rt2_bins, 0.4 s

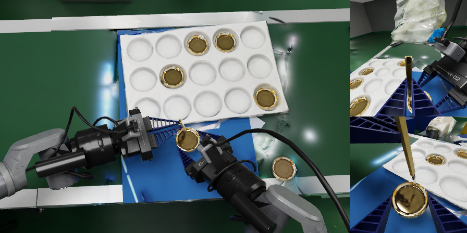R 354 -60 66, 68 60 -43, 66 -75 0, 65. L 367 -30 163, 29 -95 -9, -96 -28 -10, 10. Camera 163 -17 879, 30 -1 -95, 0 -100 1

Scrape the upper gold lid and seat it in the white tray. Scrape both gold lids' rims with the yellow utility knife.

0 128 127 128 128 128 128 196 128 116 127 113 127 128 255
